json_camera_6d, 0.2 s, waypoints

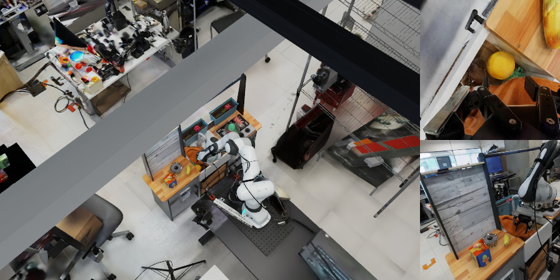R -80 192 3354, -33 57 75, -92 -39 -11, 60. Camera 3153, 1 -51 -86
{"arm": {"position": [-0.080, 0.192, 3.354], "rotation": [-0.229, 0.728, -0.646, -0.915, -0.387, -0.112], "gripper": 0.060}}

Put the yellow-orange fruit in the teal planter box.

{"arm": {"position": [-0.088, 0.204, 3.377], "rotation": [-0.258, 0.698, -0.668, -0.910, -0.408, -0.075], "gripper": 0.061}}
